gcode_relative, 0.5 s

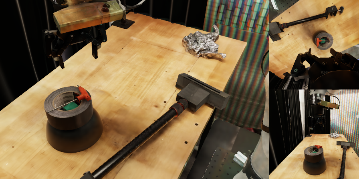R 505 114 232, 0 2 -100, 43 90 2, 80. Camera 77 490 639, 42 -61 -67, -83 -56 0

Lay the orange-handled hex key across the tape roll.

G91 G1 X-0.1 Y-0.1 Z-0.3 A0.0 B0.0 C0.0 S80.0
